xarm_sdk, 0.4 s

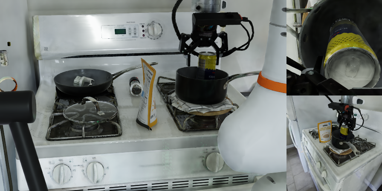R 564 -44 160, -1 0 -100, 6 100 0, 84. Camera -509 361 494, 92 -18 -36, -20 -98 0
arm.set_servo_cartesian([563.7, -44.4, 160.1, -179.7, -0.3, 176.5])
arm.set_gripper_position(850)

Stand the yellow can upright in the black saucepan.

arm.set_servo_cartesian([568.3, -44.7, 168.3, -180.1, -0.1, 176.6])
